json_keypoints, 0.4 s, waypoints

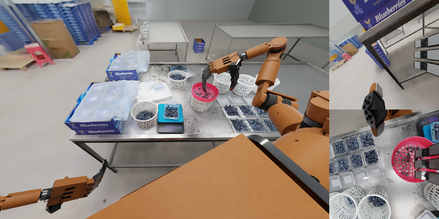R 450 -631 234, -50 -36 -79, -86 13 49, 112, tips -129 -32 146, -221 -158 111, -198 -190 108, -171 -217 97. L 451 383 -80, 91 30 -27, 31 -95 0, 121, tips -132 38 143, -216 178 107, -192 209 104, -161 233 94. Base. Head -26 49. Camera 81 -24 676, 60 -29 -75, -43 -90 0
{"right": {"points": [510.2, -587.3, 328.0, 507.3, -639.4, 201.4, 393.3, -622.2, 265.8], "thumb": [-128.8, -31.9, 146.4], "index": [-221.1, -158.2, 111.2], "middle": [-198.1, -190.1, 107.8], "ring": [-170.9, -216.8, 97.2]}, "left": {"points": [341.1, 347.2, -46.9, 472.8, 316.5, -79.4, 428.5, 450.3, -80.0], "thumb": [-131.5, 37.6, 143.2], "index": [-216.1, 177.7, 106.8], "middle": [-191.6, 208.9, 104.2], "ring": [-161.1, 232.5, 93.6]}, "base": [0.0, 0.0, 0.000], "head": [-0.449, 0.849]}

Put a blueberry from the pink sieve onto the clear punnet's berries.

{"right": {"points": [510.6, -587.9, 351.7, 507.5, -640.1, 225.2, 393.7, -622.4, 289.3], "thumb": [-129.3, -32.2, 146.1], "index": [-220.7, -157.9, 110.9], "middle": [-197.9, -189.9, 107.5], "ring": [-171.2, -217.0, 96.9]}, "left": {"points": [340.7, 347.2, -47.5, 472.5, 316.5, -80.0, 428.2, 450.3, -80.4], "thumb": [-131.5, 37.5, 143.3], "index": [-215.7, 177.4, 107.2], "middle": [-190.4, 207.9, 105.5], "ring": [-160.3, 231.8, 94.4]}, "head": [-0.449, 0.847]}
